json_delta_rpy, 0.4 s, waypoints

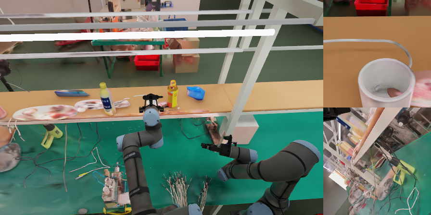R 376 -56 346, 31 95 0, 61 -20 -77, 87. L 564 249 521, 82 0 -57, -1 -100 0, 87. Camera -226 238 1286, 71 -5 -70, -7 -100 0

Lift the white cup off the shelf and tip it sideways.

{"right": {"position": {"x": 0.0, "y": -0.1, "z": 0.2}, "grip": 1.00}, "left": {"position": {"x": 61.3, "y": -1.2, "z": -30.2}, "grip": 1.00}}
